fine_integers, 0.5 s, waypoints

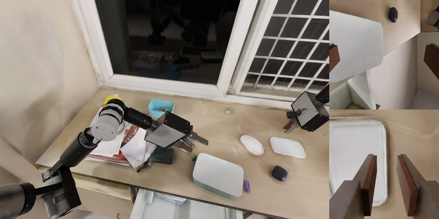R 584 -556 75, 4 13 -99, 96 -27 0, 17. L 435 -108 173, -9 -85 -51, -22 -48 85, 73. Base. Camera 134 2 629, 72 0 -69, 0 -100 0
58438,-55640,7519,-24372,-18454,-1723,1707,43470,-10783,17274,20878,-2835,354,7347,0,0,0

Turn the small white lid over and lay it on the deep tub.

58659,-55465,2078,-24094,-18730,-1666,1700,43474,-10777,17288,20877,-2837,354,7368,0,0,-1
